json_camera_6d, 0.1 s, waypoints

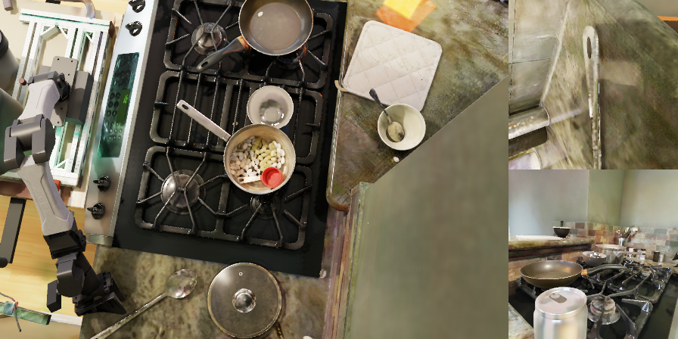R -340 345 1509, 32 81 49, -27 -42 87, 51. Camera 1582, 0 -18 -98
{"arm": {"position": [-0.340, 0.345, 1.509], "rotation": [-0.907, 0.414, -0.081, -0.270, -0.421, 0.866], "gripper": 0.051}}

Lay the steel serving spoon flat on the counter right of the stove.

{"arm": {"position": [-0.351, 0.319, 1.464], "rotation": [-0.903, 0.421, -0.089, -0.241, -0.324, 0.915], "gripper": 0.060}}
